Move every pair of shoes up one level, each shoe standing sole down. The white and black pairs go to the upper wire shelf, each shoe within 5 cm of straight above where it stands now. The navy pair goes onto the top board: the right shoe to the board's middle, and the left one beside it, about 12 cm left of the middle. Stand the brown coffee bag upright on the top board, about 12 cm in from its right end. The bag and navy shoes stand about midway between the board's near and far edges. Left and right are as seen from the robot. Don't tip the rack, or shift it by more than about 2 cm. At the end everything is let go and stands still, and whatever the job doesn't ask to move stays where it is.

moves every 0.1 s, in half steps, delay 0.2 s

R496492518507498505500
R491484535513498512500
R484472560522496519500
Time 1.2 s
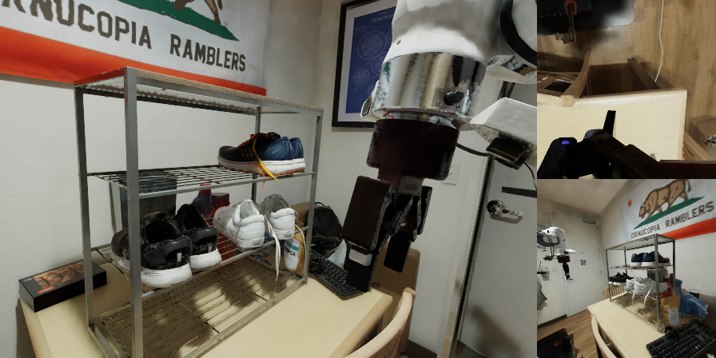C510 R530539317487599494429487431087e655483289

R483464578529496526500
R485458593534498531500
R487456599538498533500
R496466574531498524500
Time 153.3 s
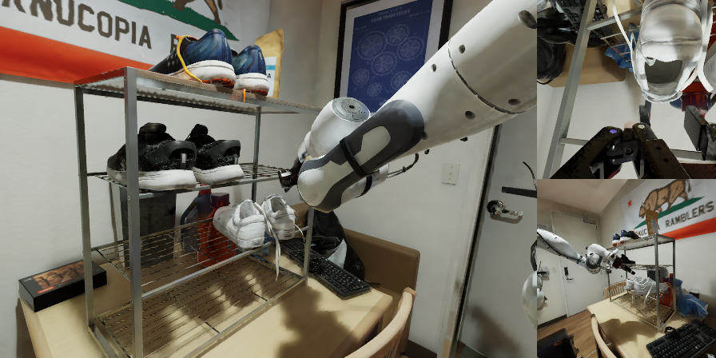C510 R519540445481559578405510469036e580477297

R536526521501508506500
R536526521501508504500
R537526521499508504500
R537526521499508504500
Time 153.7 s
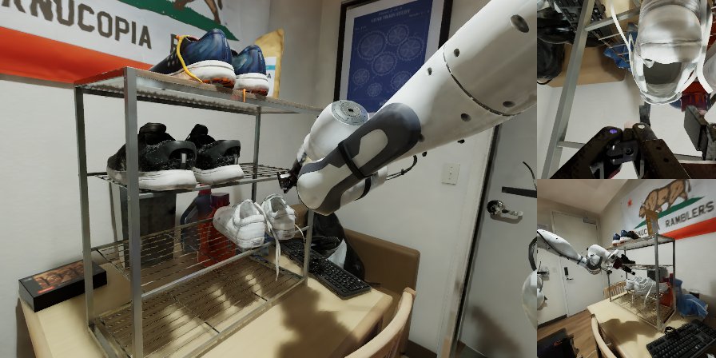C510 R519540445480559578405510469036e580477298

R534524517499506504500
R523518509
R510510501
hold
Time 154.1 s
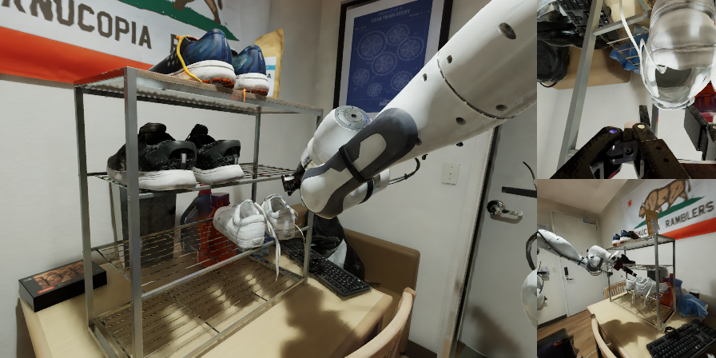C510 R523543448482559579404509472036e579477299

R498498498
R498498498
hold
hold
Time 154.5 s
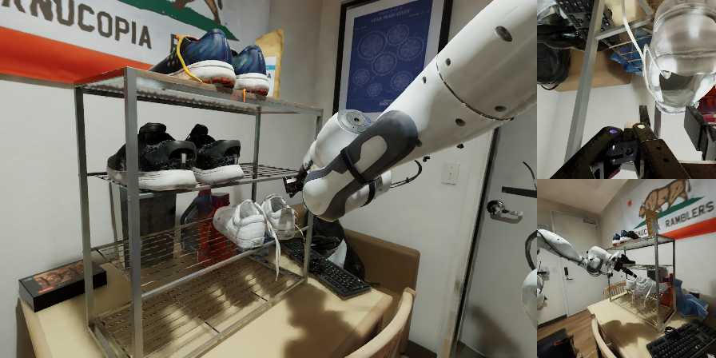C510 R523544448482559579404507472036e579477300

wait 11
R499502510504500501500
R494506517506500503500
R491512525507500505500
R490518531507500505500
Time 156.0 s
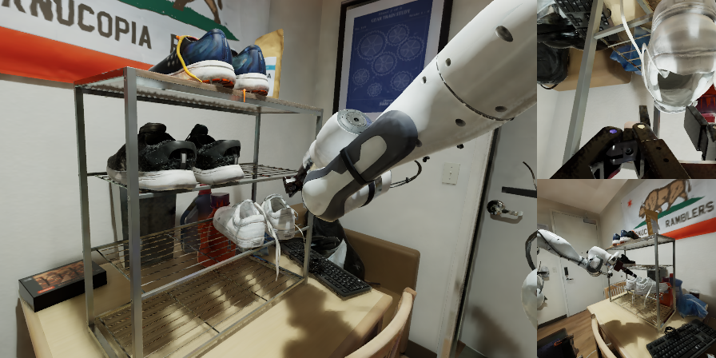C510 R523544448481558579404507472036e579477300

R487520535507500507500
R485518538505500507500
R481516540503500508500
R479514539501500508500
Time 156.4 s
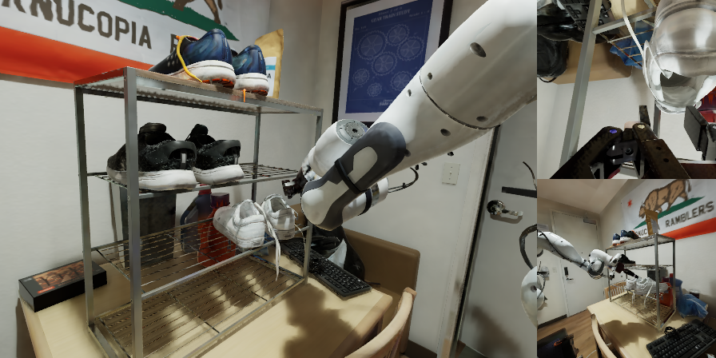C510 R522546451480555581404508472036e576478303

R478514541501500506500
R479516539499500506500
R479518539
R479518539499498504500
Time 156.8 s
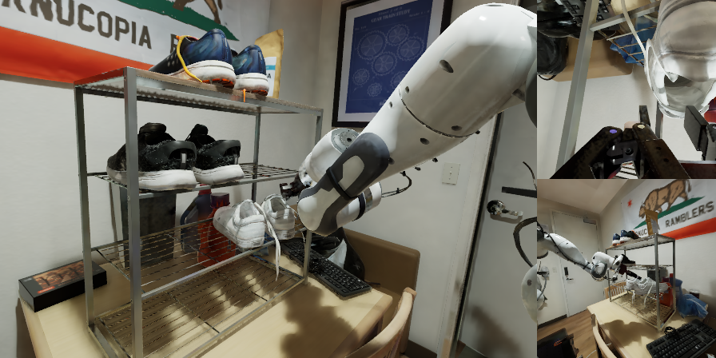C510 R521549456481553582404508472036e572479309

R481520540500496502500
R483522538500494500500
R485524536500494498500
R485524534501492496500
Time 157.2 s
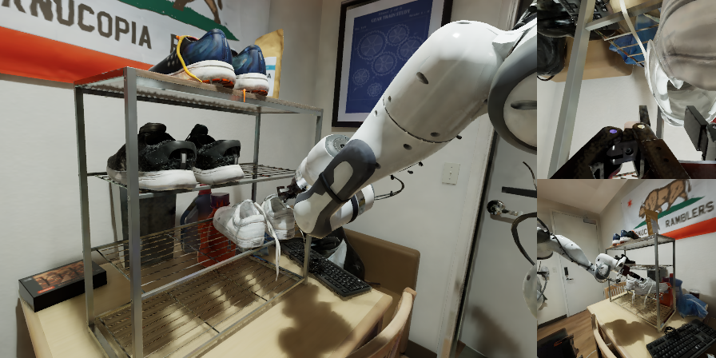C510 R520552461481553583404509472036e569481314

R485516524500494498500
R487514522503492494500
R487514518503490492500
R488512517503492492500
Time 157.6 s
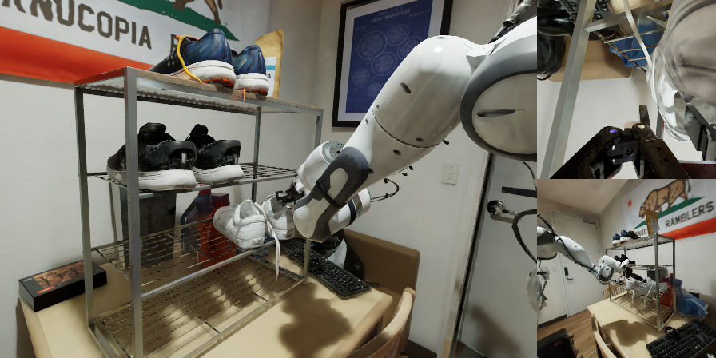C510 R519556465480553582405511470036e568482319

R492512517503492490500
R492512517504490488500
R492512517504488488500
R492514517504488488500
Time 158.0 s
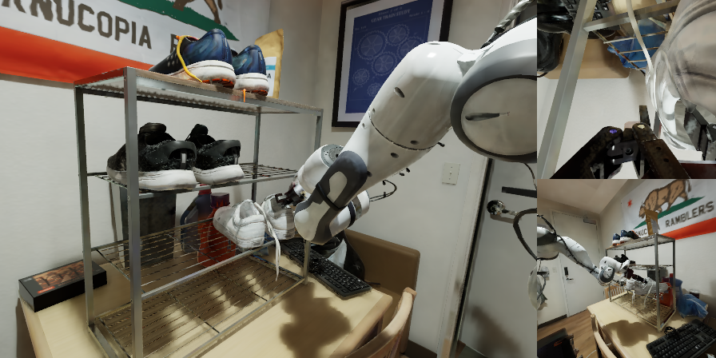C510 R519557466480553582407515467036e567482321

R494512517504490488500
R492510515504490488500
R490506513503492492500
R490504511503494494500
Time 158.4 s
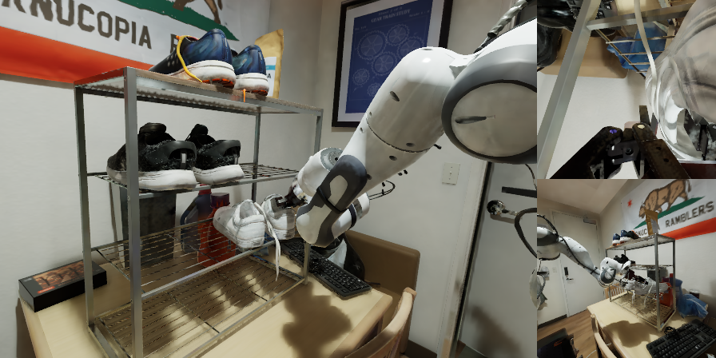C510 R519559467480553582409521464036e567483323

R493502509
R493502507
R493502507
R493502507
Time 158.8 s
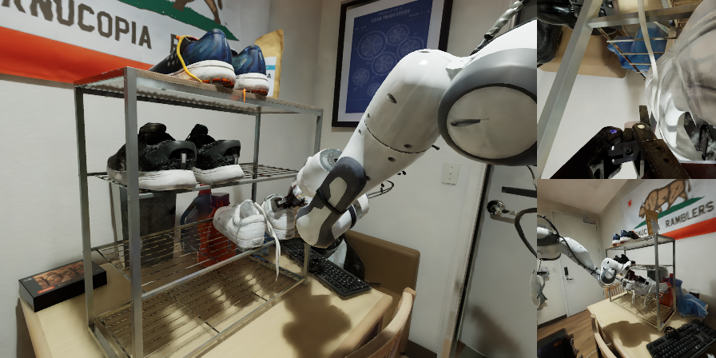C510 R518560468480553582410523463036e566483324

R495502507
R497500506
hold
hold
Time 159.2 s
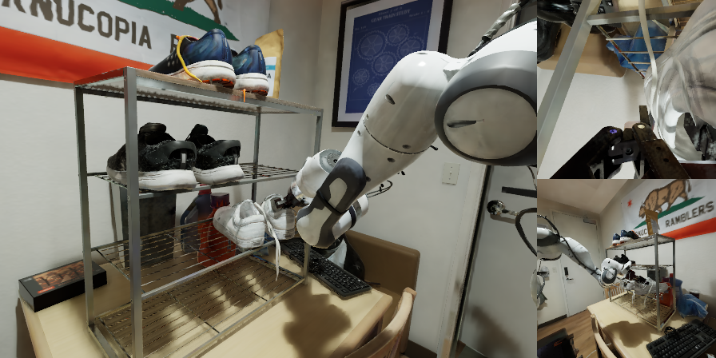C510 R518560468479553582411524462036e566484325

hold
hold
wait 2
R500500498500502502464
R500500498500500502464
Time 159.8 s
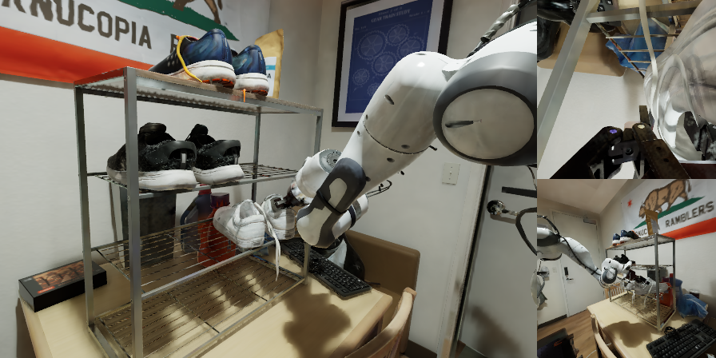C510 R518560469479553582411524461036e566484325

R500500498500500500468
R500502498500500500478
R500502498500500500487
R500502498500500500489
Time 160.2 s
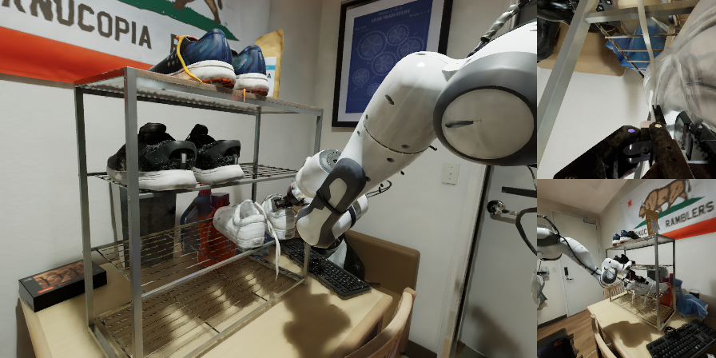C510 R517560469479553582411524462013e566484325

R500502498500500500489
R500502498500500500489
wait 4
R504494497502500500490
R507488495506500503490
R507488495
R507490495
R507490495
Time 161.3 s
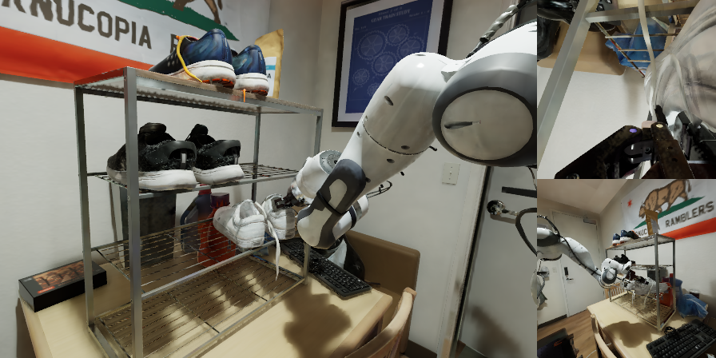C510 R517560469478552583411524461011e566484325

R506490497
R506490497
R506490497
R504490499
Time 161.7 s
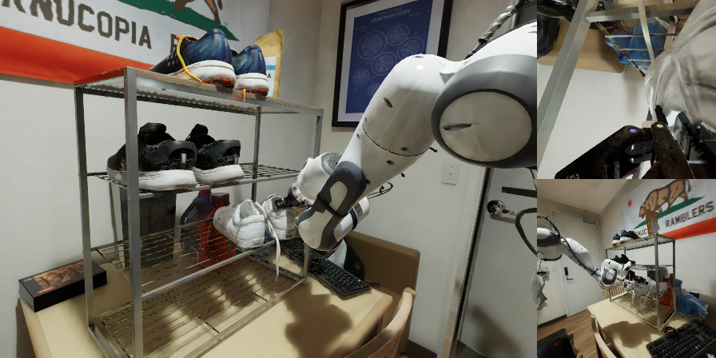C510 R518560468478551583411524461011e565484325

R502490500
R502490502
R499490504
R499490506
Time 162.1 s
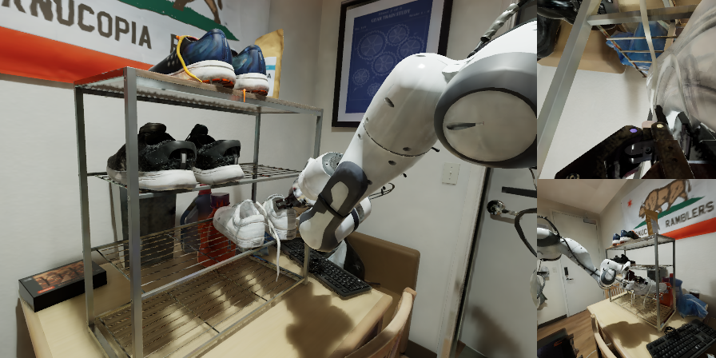C510 R518560467478551583411524462011e565484324

R499492504
R497494504
R496494503
R496494503
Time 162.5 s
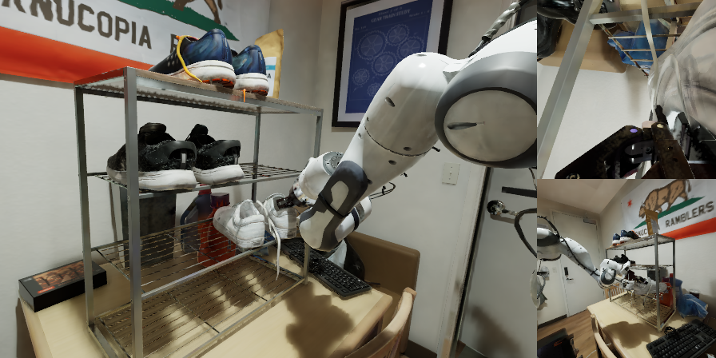C510 R519559468478551583410523462010e565484324

R496496503
R496496501
hold
hold
hold
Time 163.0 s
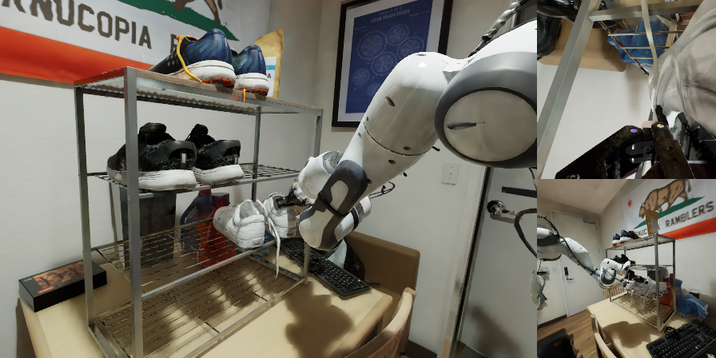C510 R518558468478550584410523462010e565484324

hold
hold
hold
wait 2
R505496495
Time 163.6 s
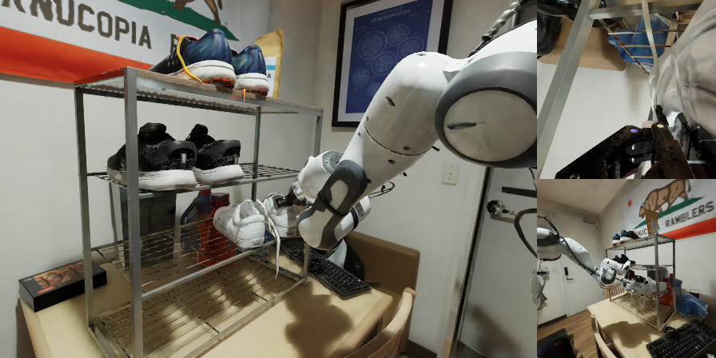C510 R518558468478550584411524462010e566484324

R510492489
R517486480
R524482471
R534480456496498501490
R542480445496496503491
R545484437494496503491
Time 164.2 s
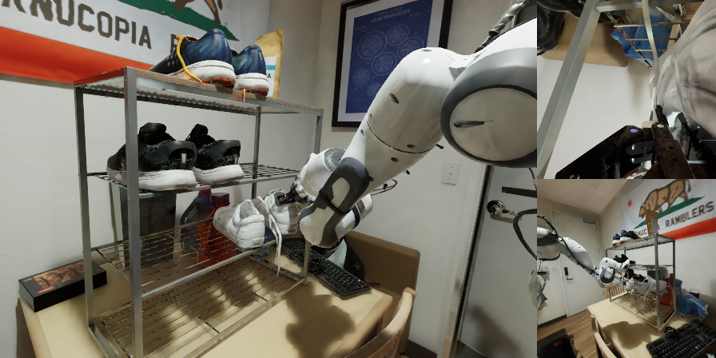C510 R520555467478549585411525463010e567483321

R545490435494496503490
R541494435492496501491
R537498436492498501491
R535498438492500499491
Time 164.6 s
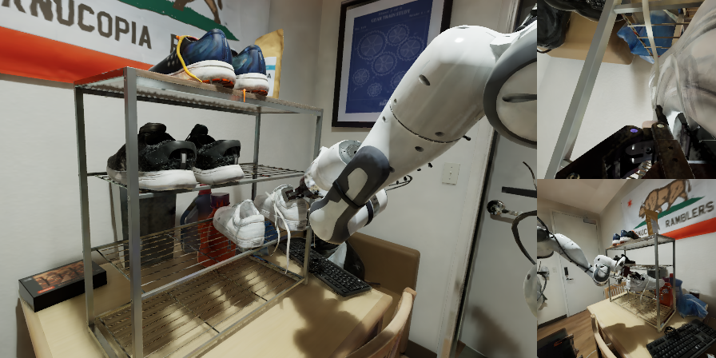C510 R525550461478548585411525463010e572479315

R535500438492502497491
R535498438495502495491
R537492436497504494491
R541486435497506492491
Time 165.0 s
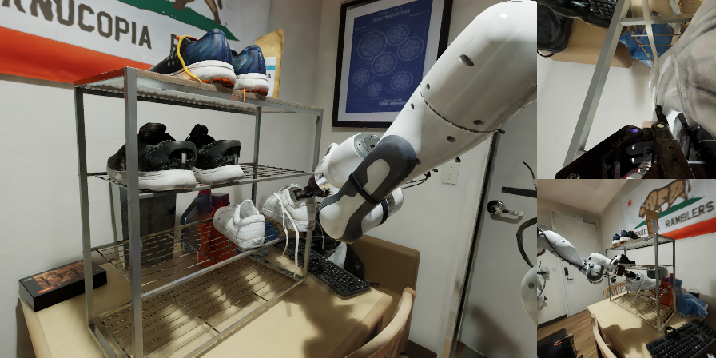C510 R530548453478550584411525462010e578476307

R547480434499508492491
R552470428501510490491
R557462425501510490491
R563456420502510488491
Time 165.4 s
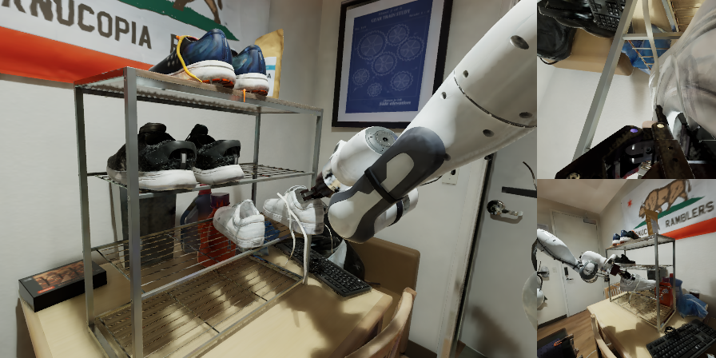C510 R534547444480553582411526462010e584476297

R568450416504512488491
R557458433503510490491
R561454434505510493491
R567450434505512493491
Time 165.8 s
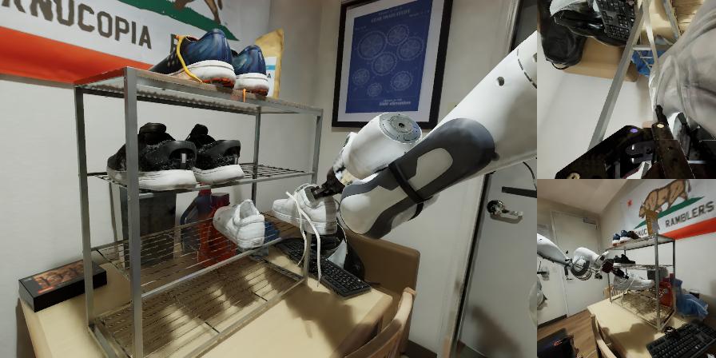C510 R540542434485555582412529464010e590479283

R574446429503512492491
R560454444505510493491
R570434433507512493491
R583416424507514493491
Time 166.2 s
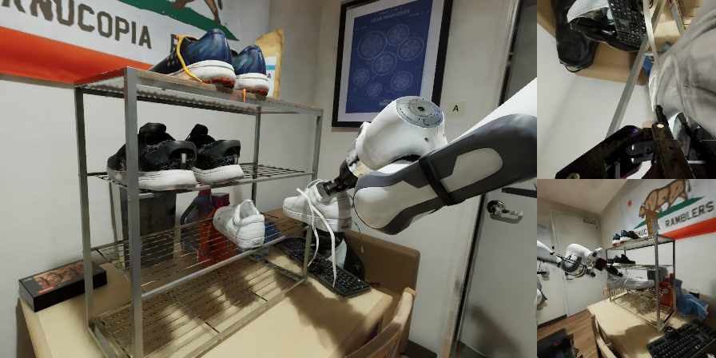C510 R547537426490556583411533467010e595485270

R587388425509514493491
R582368428515512496491
R553364455516510498491
R523366479518508500491
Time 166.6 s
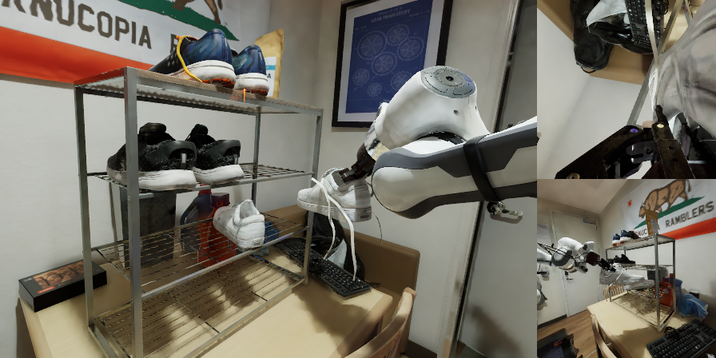C510 R555526418495555584411536471010e601494257

R484382516516502502491
R455394548514500504491
R444420571507498505491
R436440586505496505491
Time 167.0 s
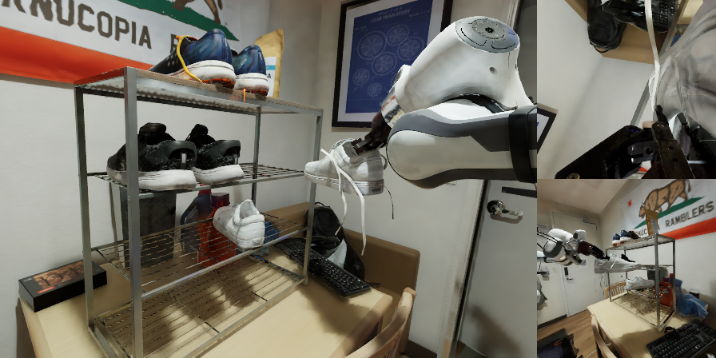C510 R556508413495547588411538475010e603502251

R429454595505492507491
R443466579503494504491
R443472581503492506491
R442474583503492506491
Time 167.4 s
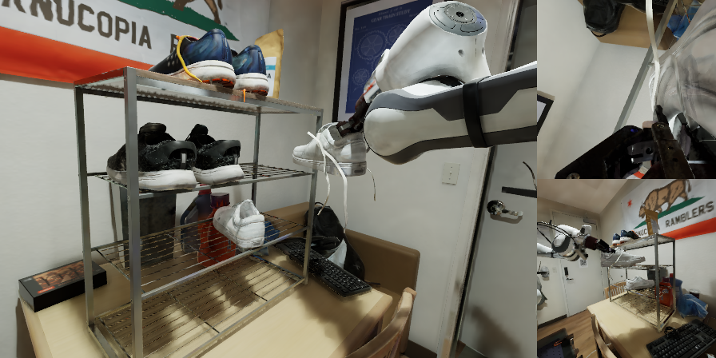C510 R548500422492544589411537473010e597494258

R438472588505490507491
R435476596505488507491
R436480600503488506491
R438482603503486508491
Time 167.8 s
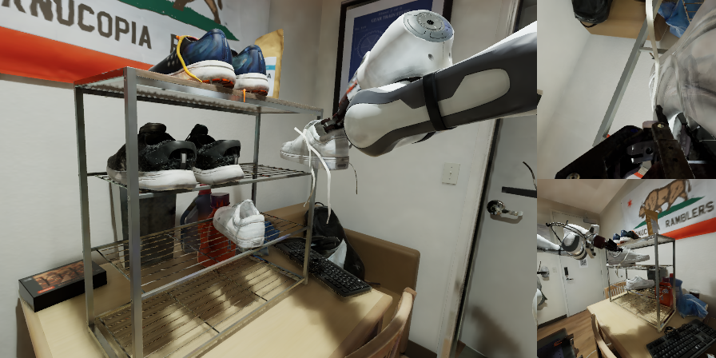C510 R541498431487544589411535470010e593486269

R437484605503486508491
R437484607503484508491
R439486605503484508491
R439488605503482508491
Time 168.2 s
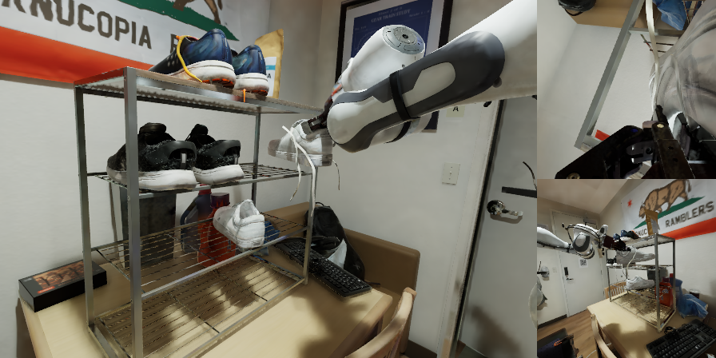C510 R533499444481543588412533465010e591478283

R441492605503480510491
R445492595503480510491
R449502590501480508491
R453508578499480508491
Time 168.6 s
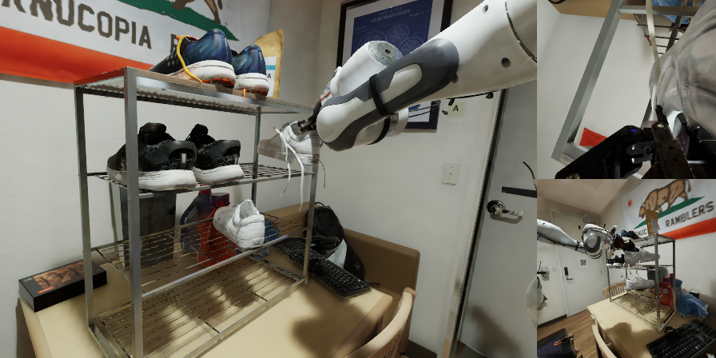C510 R527500457473543586414530458010e591472300

R459506563499482508491
R463508550499484506491
R469508538499486506491
R472508530499488504491
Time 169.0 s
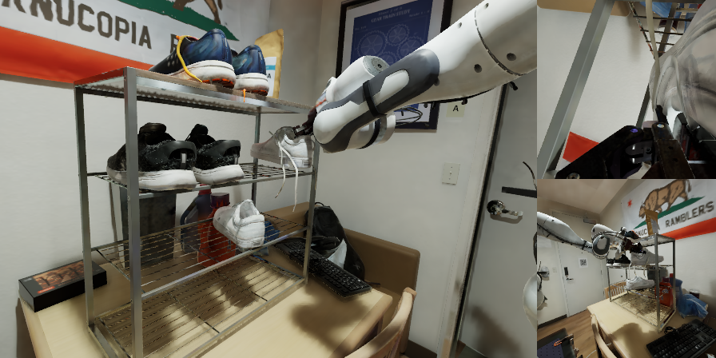C510 R523504467466545583417527451010e595469315

R475502521501490504491
R478500513502492502491
R479498507502494500491
R481500504500494500491
